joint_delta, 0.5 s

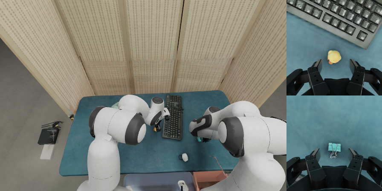R joints 2 11 -7 -150 4 161 16, 426 -302 53, 0 -1 -100, -94 -34 1, 59. L joints -11 25 -13 -127 11 151 -5, 501 24 54, 0 0 -100, -95 -31 0, 59. Camera -76 73 1077, 66 4 -75, 3 -100 -3

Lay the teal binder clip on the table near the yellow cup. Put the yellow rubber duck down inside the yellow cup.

R507531497504525527547500 L496520504514506506496499
